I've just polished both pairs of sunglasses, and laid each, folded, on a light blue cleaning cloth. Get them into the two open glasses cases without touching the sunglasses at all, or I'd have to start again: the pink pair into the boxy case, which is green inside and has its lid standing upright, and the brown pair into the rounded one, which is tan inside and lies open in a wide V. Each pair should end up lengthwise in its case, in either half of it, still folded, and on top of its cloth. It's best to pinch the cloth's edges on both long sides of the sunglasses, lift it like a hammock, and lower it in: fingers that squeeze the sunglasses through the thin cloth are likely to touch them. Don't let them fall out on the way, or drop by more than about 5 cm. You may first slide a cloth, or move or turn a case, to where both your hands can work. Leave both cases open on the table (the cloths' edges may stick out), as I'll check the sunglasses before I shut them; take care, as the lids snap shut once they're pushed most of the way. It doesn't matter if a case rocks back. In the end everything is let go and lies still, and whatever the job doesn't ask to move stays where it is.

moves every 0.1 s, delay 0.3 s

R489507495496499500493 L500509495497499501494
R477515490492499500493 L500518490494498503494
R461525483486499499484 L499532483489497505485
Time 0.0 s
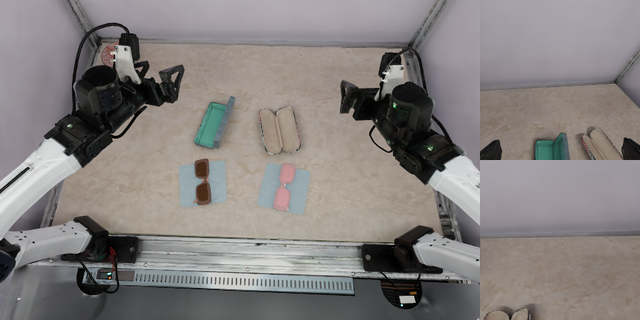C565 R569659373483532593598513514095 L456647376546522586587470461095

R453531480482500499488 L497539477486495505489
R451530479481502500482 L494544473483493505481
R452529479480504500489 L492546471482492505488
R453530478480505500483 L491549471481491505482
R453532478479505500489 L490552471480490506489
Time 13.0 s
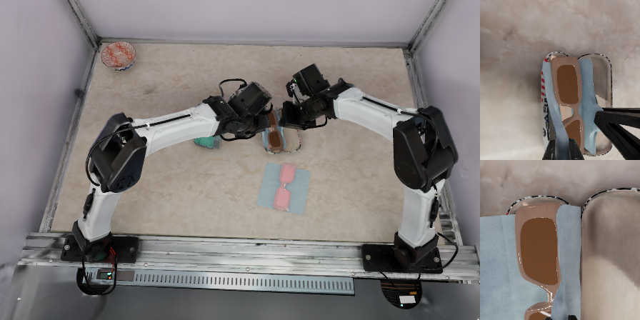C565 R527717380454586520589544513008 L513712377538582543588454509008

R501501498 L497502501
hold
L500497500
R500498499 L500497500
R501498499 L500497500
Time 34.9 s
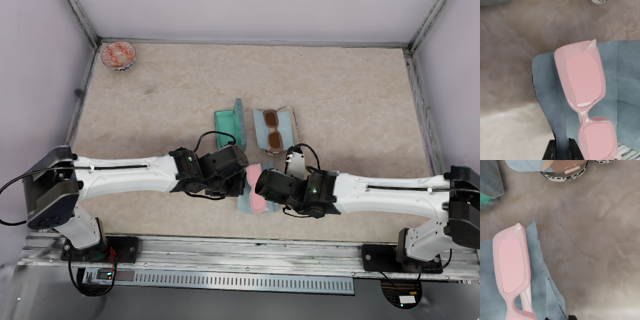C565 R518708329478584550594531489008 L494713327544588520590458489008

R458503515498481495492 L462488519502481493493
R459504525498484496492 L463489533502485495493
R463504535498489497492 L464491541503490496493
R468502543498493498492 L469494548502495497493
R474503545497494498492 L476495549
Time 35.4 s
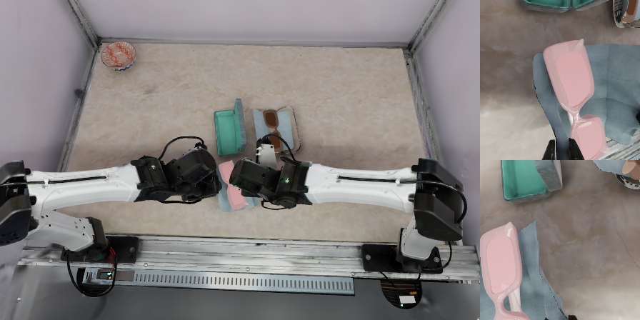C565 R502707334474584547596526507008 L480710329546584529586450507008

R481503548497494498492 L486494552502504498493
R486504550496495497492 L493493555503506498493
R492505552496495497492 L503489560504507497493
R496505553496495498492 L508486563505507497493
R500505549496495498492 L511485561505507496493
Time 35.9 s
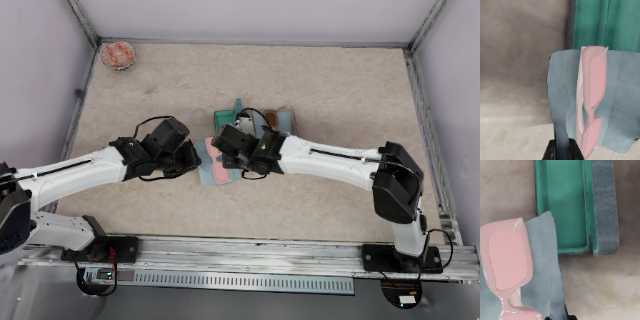C565 R491706355473584547596526509008 L467711349542585532585451518008

R502505546497494498492 L512487558505507497493
R500504537497494499492 L509489547504506497493
R499505528497494499492 L508489539503505498493
R499505514496495499492 L506491524502504498493
R498505504496495499492 L505491514502504498493
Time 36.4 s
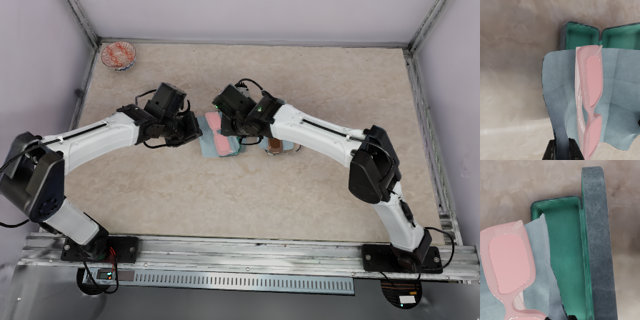C565 R492706376474584547596525509008 L469710371544583533585449515008

R499505498496496499492 L504493507502503499493
R498504497497496500492 L503492506502503499493
R498504498497497501492 L503492507502502499493
R497504499498497501492 L504492508503502498493
R498504499498497501492 L503492508503501498493
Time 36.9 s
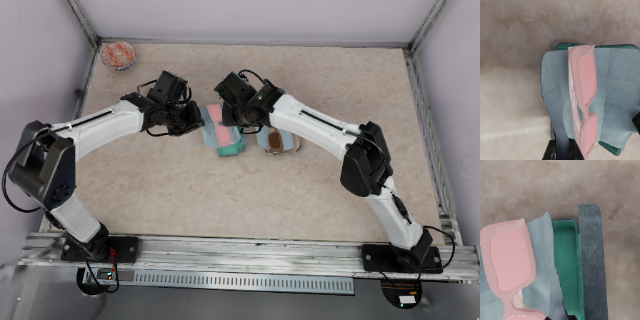C565 R492706380474586545597524510008 L469710375545583532585449513008

R498503500 L502495506
R499502501 L501497505
L501498505
L501498504
L501498504
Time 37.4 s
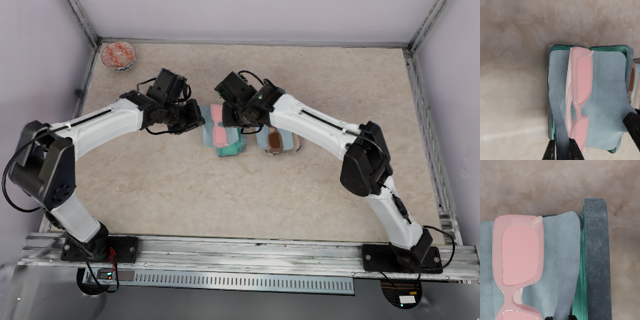C565 R491707380473586543596524512008 L470708376547583532585448511008

R499498500 L501498503
R499498500 L501498503
L501498502
hold
hold
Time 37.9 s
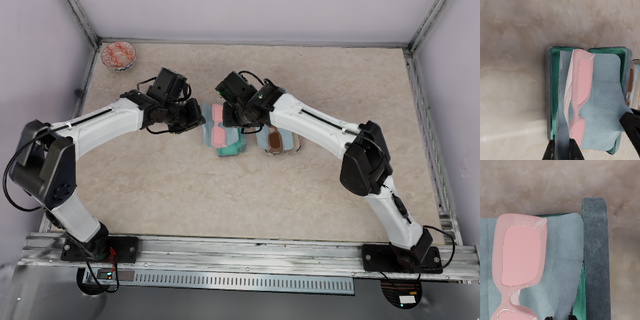C565 R492708380472586542596525512008 L470708376547582532584448510008

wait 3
R500500501500498499492 L504501500500498498493
R500501502500496499492 L508501500500496496493
R499504502500494498492 L514505501501494493493
R499508503500493498492 L518511499501492490493
R499513503500494499492 L519519498500493489493
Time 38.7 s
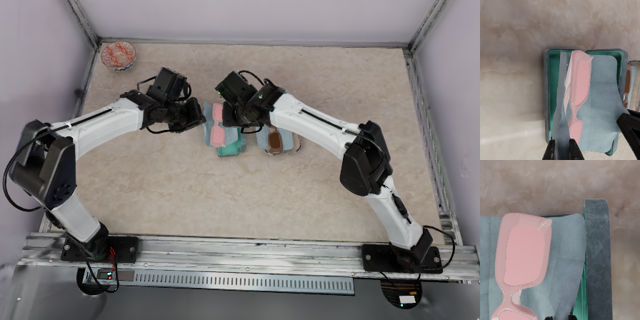C565 R491707380472586542596525513008 L471707377548581534584446510008

R499519502500495499492 L517527496499495490493
R500524501499496499492 L511528497499496492493
R502527499499498498492 L507527496499498495493
R501520500 L504519495499499497493
R501515500 L503512494
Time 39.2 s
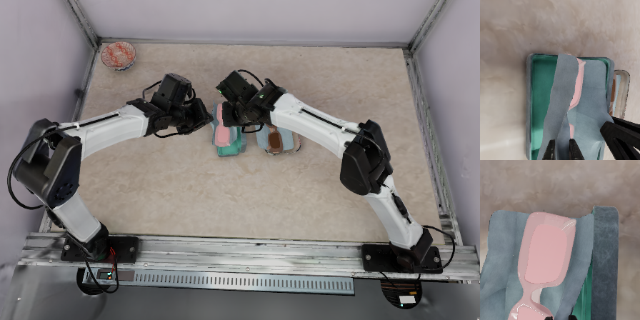C565 R491710381470586541595524520008 L476711379554574540576437515008

R501511500 L502509493
R502511499 L501510491
R503511499 L500512489497500500493
R504512498 L500512489496500500493
R504511498 L500511490496500500493
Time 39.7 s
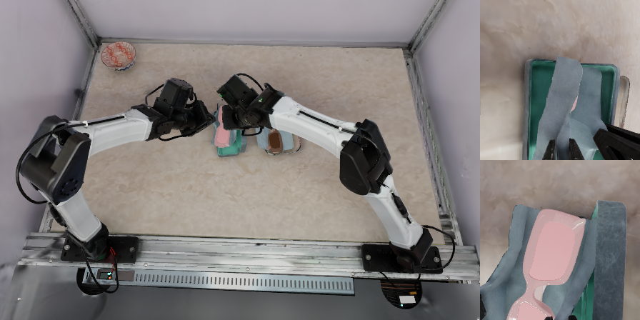C565 R490712381469585542595524520008 L477713381555572542574435514008

R503509499 L501505494
R501505500 L501503497
L500502498
L500502498
R500497501
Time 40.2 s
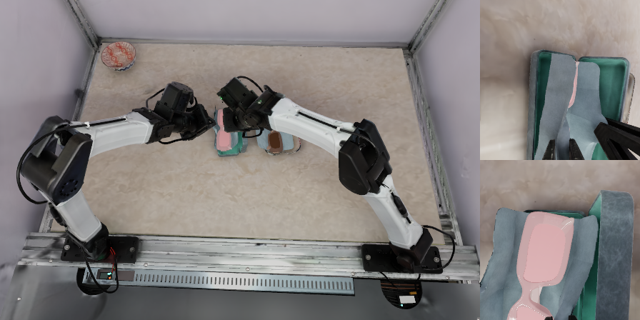C565 R491715380471587540595523520008 L477715378555573540574435516008

R500497501
R500498500
R500497500
R500498500
R500498500
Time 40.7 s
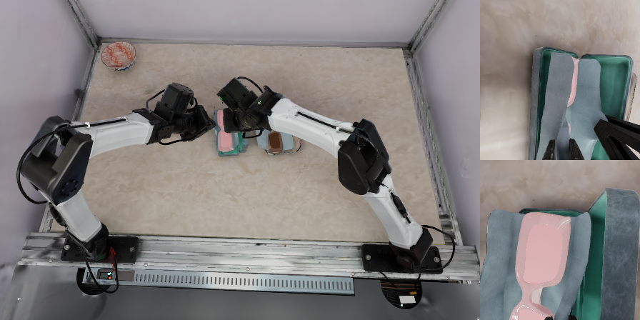C565 R491716380471587540595523520008 L477716378555573540574435517008

R500498500
R500498500
R500498501500498501492 L500500500500499500493
R500499501500497500492 L500501500500497500493
R500500501500496500492 L500504500500496500493
R500501501500496499492 L499506500501496500493
R499502500501497499492 L498509501501496501493
R498504500 L497511503501497501493
R496506500 L494510503501497501493
R493508499 L490509502
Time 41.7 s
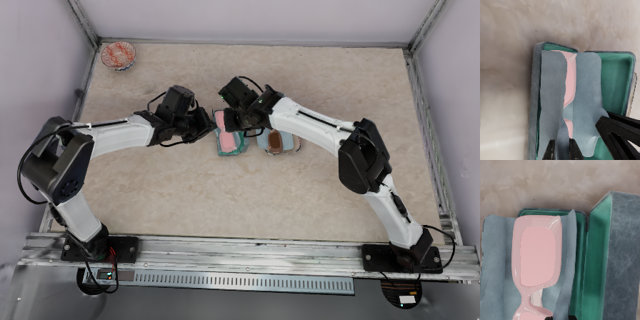C565 R491716381470587539595522524008 L478717376556573540573434518008

R494508499 L490506501
R495509499 L492504501
R496507499 L494502502
R495503499 L495500503
R495501499 L495500503
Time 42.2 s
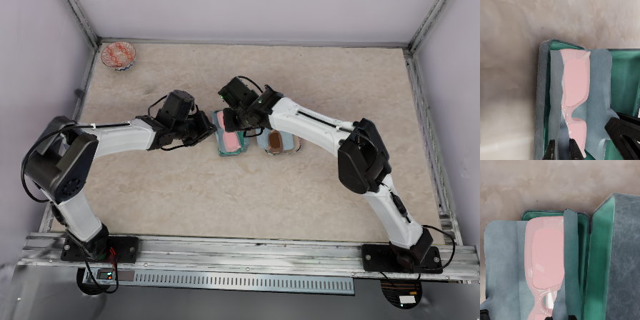C565 R491717381470587539594522524008 L478720376556573540573434518008

R495501499 L495500503
R496500500 L495500503
R498500501 L496499503
L496499502
L497499501
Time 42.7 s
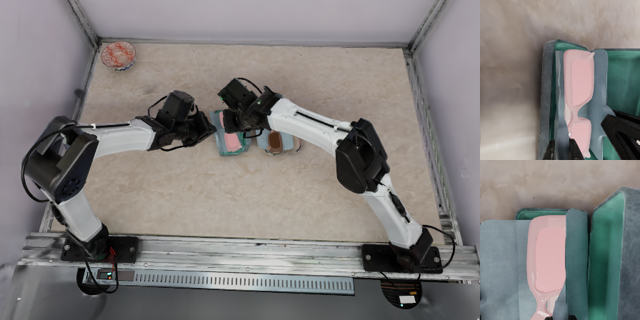C565 R491718381470587539595522524008 L477720376555573541573434518008

L498499501
L498499501
hold
hold
hold
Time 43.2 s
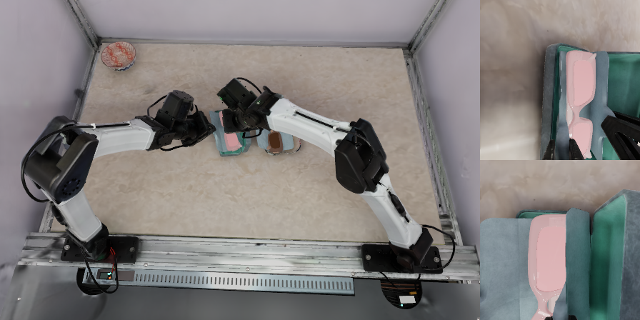C565 R490718381470587539595522524008 L477720377555573541573435519008

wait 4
L501498500
R498500499 L499499500500501500493
R496500498500502500492 L497499500500502500493
R494501498 L495499500500503500493
R494502497499504500492 L494499500501505499493
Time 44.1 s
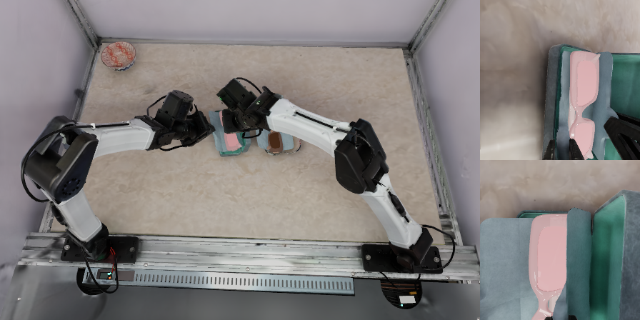C565 R490718381470587540595522524008 L476721377554573541574435519008

R496505497498505499492 L495499499501506499493
R499507496498505498492 L496499497501507499493
R501506496498504498492 L499499496501506499493
R504506495497503498492 L501499495501505499493
R504504495497502498492 L502499495501504499493
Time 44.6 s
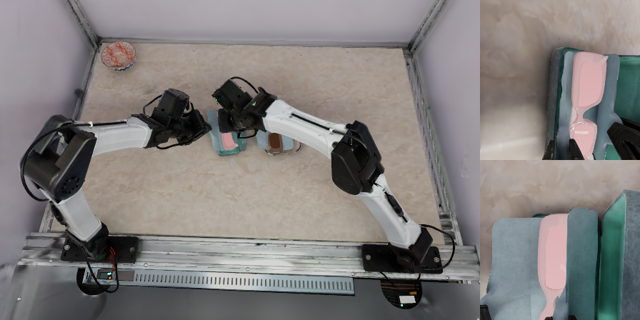C565 R486717382470585542595523522008 L473721378554574541574436519008

R504504496497501498492 L502499495501504499493
R504504496498501498492 L502498496501504499493
R504505496498501498492 L503497498501503499493
R503504496 L503495499
R503504497 L503496500
